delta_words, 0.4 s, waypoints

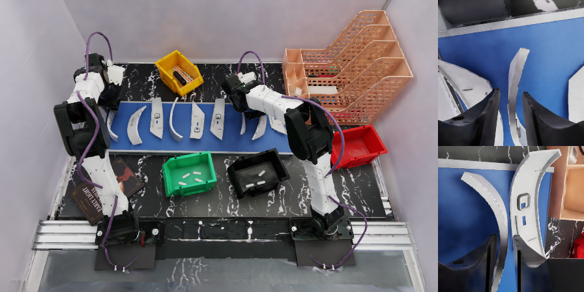R 172 874 629, 46 71 53, 83 -55 2, 16. L -396 876 645, -9 93 36, 98 15 -16, 24. Camera 946, 1 87 49, 100 -1 0

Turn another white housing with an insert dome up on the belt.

R left 22 up 11 near 1 tipaway 2 open 1 L left 1 away 1 tipaway 0 close 24
